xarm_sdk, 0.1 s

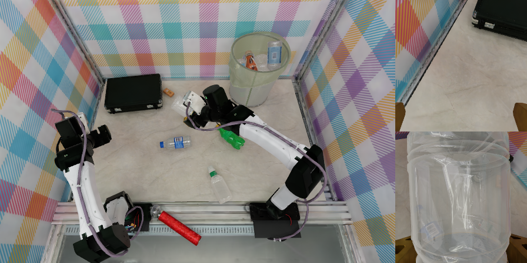R 332 36 267, 48 65 -58, 86 -47 19, 60. L 235 415 253, 65 30 -70, 42 -91 0, 91. Camera -159 -1 970, 50 1 -87, 0 -100 -2
right.set_servo_cartesian([331.8, 36.2, 267.2, 162.2, -52.2, 75.8])
right.set_gripper_position(553)
left.set_servo_cartesian([235.0, 415.2, 252.6, 179.9, -45.2, 24.7])
left.set_gripper_position(836)

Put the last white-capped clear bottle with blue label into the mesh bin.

right.set_servo_cartesian([365.5, 8.7, 330.7, 152.5, -61.7, 76.0])
right.set_gripper_position(351)
left.set_servo_cartesian([234.9, 415.0, 252.8, 179.9, -45.2, 24.7])
left.set_gripper_position(842)
